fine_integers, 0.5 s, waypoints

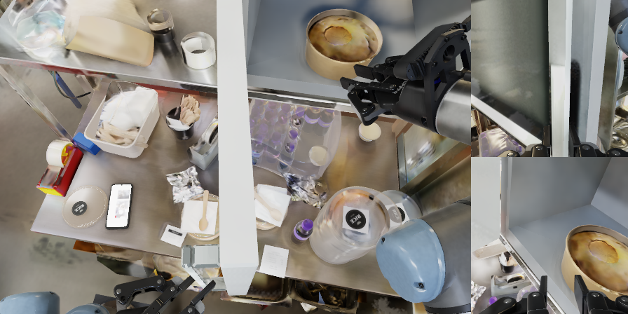R 464 -138 622, 63 57 -53, 75 -63 22, 30. L 114 46 595, 80 -57 -18, -58 -81 0, 20. Camera 77 -6 1040, 45 8 -89, 17 -99 0
46445,-13757,62165,-22543,-12231,-13878,2979,11363,4553,59539,20485,-6604,17105,2005

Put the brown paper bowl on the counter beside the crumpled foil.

52156,-9945,62382,-22510,-12254,-13888,2947,11264,4394,59440,20451,-6676,17067,24
